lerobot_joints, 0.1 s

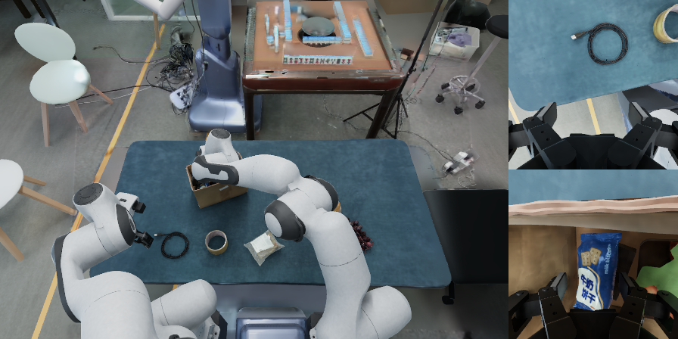R joints 27 52 16 -78 9 132 -37, 553 271 61, -14 31 -94, 35 -87 -34, 61. L joints 30 -47 8 -165 7 118 1, 229 431 249, 0 1 -100, -22 -97 -1, 85. Camera -101 7 1182, 56 4 -83, 3 -100 -2
{"right_j1.pos": 27.2, "right_j2.pos": 52.0, "right_j3.pos": 16.1, "right_j4.pos": -77.7, "right_j5.pos": 9.3, "right_j6.pos": 132.4, "right_j7.pos": -36.6, "right_grip.pos": 72, "left_j1.pos": 30.4, "left_j2.pos": -47.1, "left_j3.pos": 7.6, "left_j4.pos": -165.1, "left_j5.pos": 6.6, "left_j6.pos": 118.2, "left_j7.pos": 0.6, "left_grip.pos": 99}

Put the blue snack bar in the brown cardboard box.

{"right_j1.pos": 27.1, "right_j2.pos": 52.0, "right_j3.pos": 16.1, "right_j4.pos": -77.9, "right_j5.pos": 9.4, "right_j6.pos": 133.1, "right_j7.pos": -36.9, "right_grip.pos": 72, "left_j1.pos": 30.4, "left_j2.pos": -47.1, "left_j3.pos": 7.6, "left_j4.pos": -165.1, "left_j5.pos": 6.6, "left_j6.pos": 118.2, "left_j7.pos": 0.6, "left_grip.pos": 100}
